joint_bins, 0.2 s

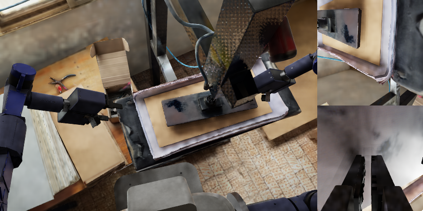R joints 5 15 18 -113 -59 -80 38, 398 -400 382, -2 57 -82, -3 82 57, 4. L joints -87 105 93 -110 114 80 -154, 401 98 477, -9 -75 -65, -8 66 -75, 82. Camera 122 -1 1273, 32 -7 -94, -21 -98 0

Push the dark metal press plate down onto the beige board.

124 128 125 127 125 133 125 16 128 128 128 128 128 128 128 255
